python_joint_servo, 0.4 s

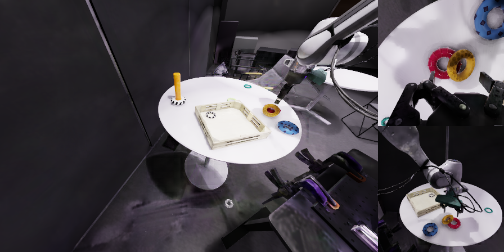R joints -15 26 -3 -120 4 146 -41, 549 -192 89, 0 -1 -100, -34 94 -1, 88. Camera 269 524 440, 63 -31 -71, -43 -90 1
arm.servo_j([-0.269, 0.450, -0.061, -2.102, 0.064, 2.548, -0.710])
arm.gripper.move(0.088)

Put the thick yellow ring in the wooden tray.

arm.servo_j([-0.279, 0.531, -0.054, -2.068, 0.071, 2.587, -0.730])
arm.gripper.move(0.059)
